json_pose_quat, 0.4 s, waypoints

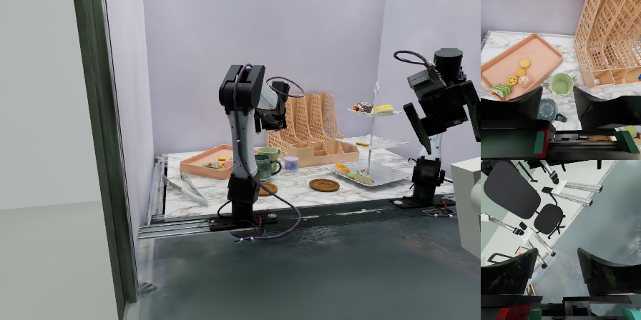R -282 -91 297, -76 56 -34, 65 61 -45, 88. L 389 123 188, 93 -4 -37, 0 -100 9, 68. Camera -875 492 478, 93 -19 -30, -20 -98 0
{"right": {"position": [-0.282, -0.091, 0.297], "rotation": [0.575, -0.441, -0.688, -0.040], "gripper": 0.088}, "left": {"position": [0.389, 0.123, 0.188], "rotation": [0.039, 0.826, 0.025, 0.562], "gripper": 0.068}}

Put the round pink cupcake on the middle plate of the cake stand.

{"left": {"position": [0.443, 0.234, 0.162], "rotation": [-0.157, 0.791, 0.295, 0.513], "gripper": 0.069}}
